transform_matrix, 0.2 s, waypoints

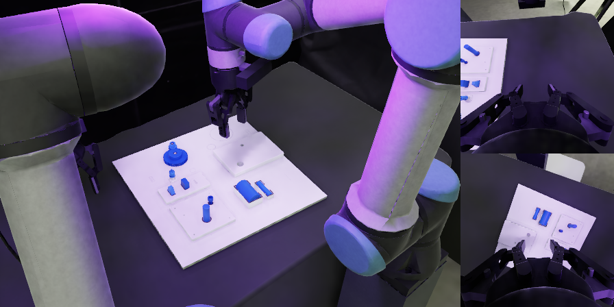R 399 -131 172, -9 -2 -100, -26 97 0, 57. L 500 209 93, -47 6 -88, 12 99 0, 57. Camera -272 427 835, 59 -48 -65, -63 -77 0
right matrix: -0.961 -0.261 -0.094 0.399 -0.260 0.965 -0.024 -0.131 0.097 0.002 -0.995 0.172; gripper: 0.057
left matrix: -0.873 0.123 -0.473 0.500 0.109 0.992 0.057 0.209 0.476 -0.002 -0.879 0.093; gripper: 0.057

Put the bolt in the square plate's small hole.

done
